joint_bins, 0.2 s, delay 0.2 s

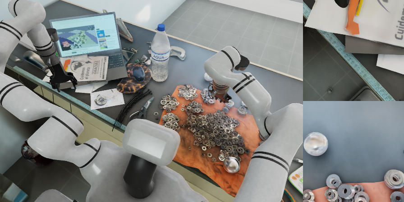R joints 91 84 -121 -65 -116 -97 253, 485 -88 70, 41 -8 -91, -24 -97 -3, 17. L joints -7 -26 81 75 74 107 -217, 208 496 102, 0 0 -100, 71 -71 0, 62. Camera -98 -88 711, 54 30 -79, 48 -88 -1

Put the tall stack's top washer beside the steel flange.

129 128 128 135 128 128 129 69 128 128 128 128 128 128 128 255
